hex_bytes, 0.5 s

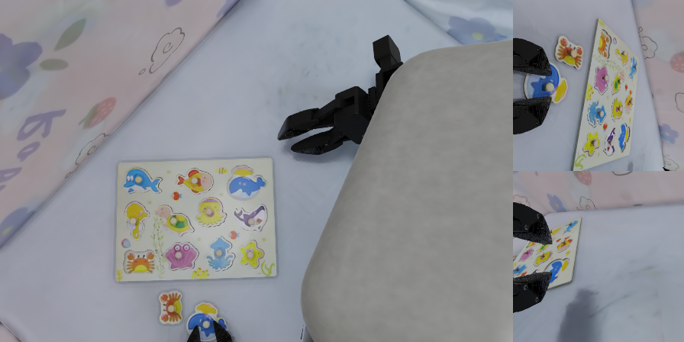R 59 797 205, -76 64 -14, 65 70 -31, 37. L -91 870 -128, -22 53 82, 97 0 26, 27. Camera 883, 0 98 19, 100 0 0

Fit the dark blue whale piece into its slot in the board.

80080080080080080097E81A7F87FB80580C7F2FFF
